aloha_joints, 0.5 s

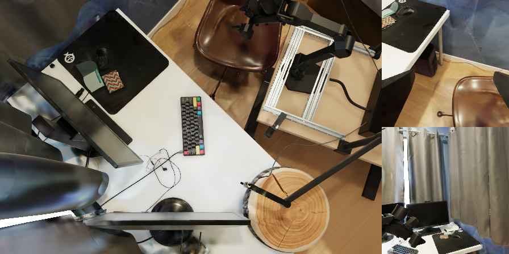R joints 0 69 74 -43 1 0, 353 0 308, 79 -1 -61, -1 -100 0, 86. Camera 277 713 1413, 8 -19 -98, -93 -37 0
[0.002, 1.203, 1.296, -0.752, 0.009, 0.008, 1.00]

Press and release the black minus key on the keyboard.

[0.189, 1.256, 1.292, -0.752, 0.083, 0.050, 0.11]
